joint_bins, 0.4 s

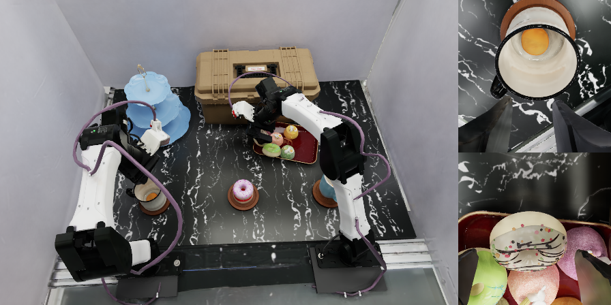R joints 27 128 109 -51 -19 -55, 440 -68 73, 16 42 -89, 99 -12 12, 75. L joints 7 75 72 -76 14 50, 225 312 185, 23 -21 -95, -70 -71 -1, 32. Camera -163 50 934, 52 0 -86, -4 -100 -2

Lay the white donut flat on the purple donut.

128 130 121 137 128 128 214 128 128 128 128 128 128 87
